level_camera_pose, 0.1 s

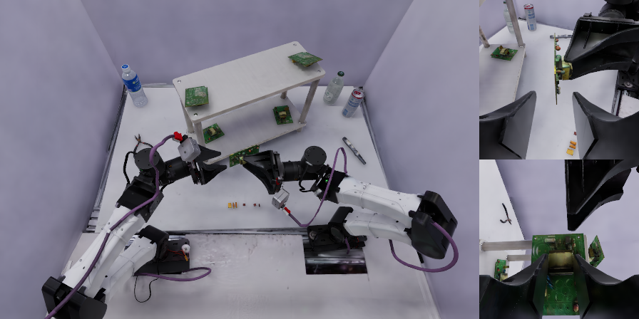R 32 666 378, -100 0 -7, -1 -100 5, 28. L -47 643 375, 91 0 41, 41 1 -91, 40. Camera 941, 1 86 51, 100 -1 0
R508667345400500493499400505028 L488661344591500541541501409040

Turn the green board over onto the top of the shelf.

R508665345400498495502400502012 L489661344591501541541500409041
